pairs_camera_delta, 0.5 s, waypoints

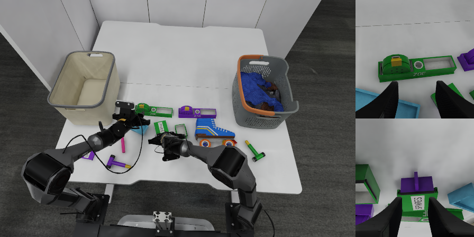R -62 90 990, -17 -4 99, -98 13 -16, 30. L -182 -24 934, 23 -37 90, 97 17 -18, 40. Camera 973, 2 -51 -86

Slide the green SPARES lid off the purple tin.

R: position x=-5 y=-2 z=+6 rotation rx=+2.0 ry=+0.2 rz=-4.6 grip=+1 | L: position x=+0 y=-1 z=-1 rotation rx=+0.2 ry=+0.1 rz=-0.1 grip=+1
